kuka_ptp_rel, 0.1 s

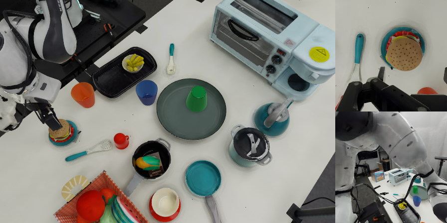R joints 3 18 -43 -133 24 145 -133, 398 -340 104, 2 0 -100, -97 25 -2, 87. Camera 910 -370 857, -30 34 -89, 75 66 0

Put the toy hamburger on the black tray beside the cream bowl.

PTP_REL {A1 -0.49, A2 0.78, A3 0.71, A4 0.13, A5 0.61, A6 0.54, A7 -0.36}
GRIP(87.8)
